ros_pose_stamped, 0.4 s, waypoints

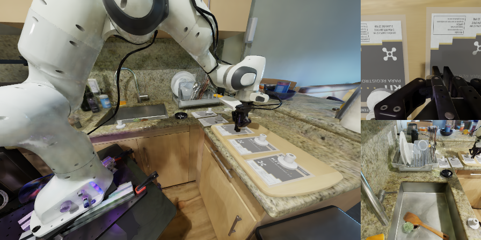R 621 -335 211, 0 -1 -100, 67 74 -1, 9. Camera 41 -440 534, 66 60 -46, 66 -75 -2
pose: {position: {x: 0.6214, y: -0.3349, z: 0.2105}, orientation: {x: -0.361, y: -0.933, z: 0.004, w: 0.000}}
gripper: {position: 0.0090}

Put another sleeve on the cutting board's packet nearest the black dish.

pose: {position: {x: 0.6220, y: -0.3326, z: 0.2107}, orientation: {x: -0.351, y: -0.937, z: 0.002, w: -0.001}}
gripper: {position: 0.0004}
